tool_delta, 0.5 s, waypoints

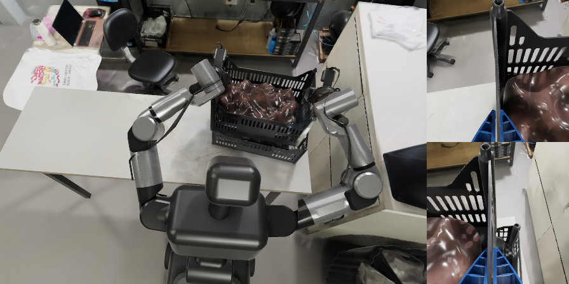R 445 840 665, 15 68 72, 98 0 -21, 4. L 40 840 750, 15 69 71, 98 0 -21, 4. Camera 1234, 2 89 46, 100 -2 0

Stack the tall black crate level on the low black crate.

R500521504499500502496 L511522511498501502496
